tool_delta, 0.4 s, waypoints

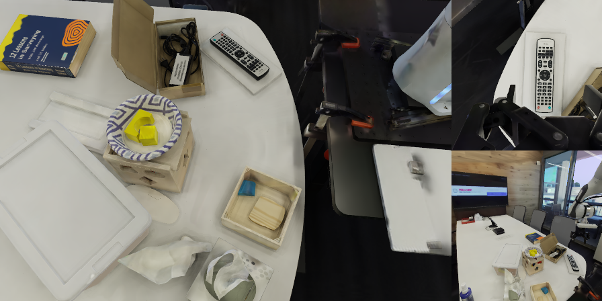R 42 461 658, 22 95 -21, -72 1 -70, 88. Camera 679, -1 90 45, 100 1 0

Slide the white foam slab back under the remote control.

done
